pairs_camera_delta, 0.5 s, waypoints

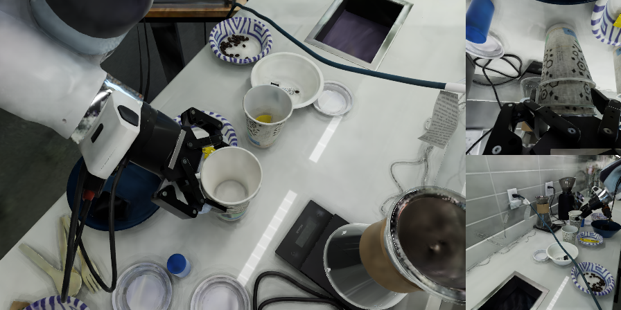R -4 41 450, 74 45 50, 22 -86 46, 88. Camera 540, 0 -46 -89

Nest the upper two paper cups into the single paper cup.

position x=-13 y=-5 z=+3 rotation rx=+4.2 ry=-13.0 rz=+7.0 grip=+1
